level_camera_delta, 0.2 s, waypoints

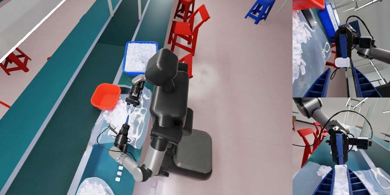R -137 1055 542, -20 0 -98, -95 -25 19, 21. L -145 1058 492, 20 0 98, 25 -97 -5, 43. Camera 1203, 0 84 54, 100 0 0

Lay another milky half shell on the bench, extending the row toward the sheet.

R500500500500500500495 L505500512500500500501
